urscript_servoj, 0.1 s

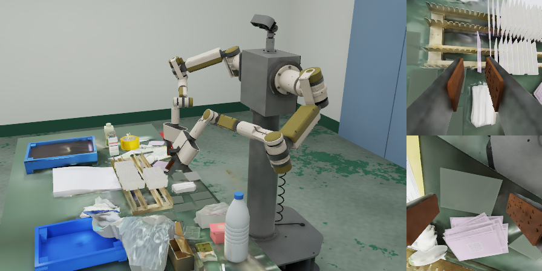R joints -25 56 -106 -115 -84 43, 407 -237 42, 2 -4 -100, -50 87 -4, 84. L joints 22 60 -108 -38 69 -90, 536 134 141, 52 -19 -83, 1 -97 23, 25. Camera 941 1678 880, -32 -88 -34, -94 34 0
servoj([-0.4349, 0.9780, -1.8419, -2.0135, -1.4708, 0.7573]) # right
rq_move(0) # right
servoj([0.3762, 1.0390, -1.8886, -0.6698, 1.2060, -1.5673]) # left
rq_move(179) # left

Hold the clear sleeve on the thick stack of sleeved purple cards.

servoj([-0.4168, 0.9592, -1.8620, -1.9940, -1.4613, 0.4056]) # right
servoj([0.3694, 1.0393, -1.8863, -0.6789, 1.2080, -1.5653]) # left
rq_move(180) # left
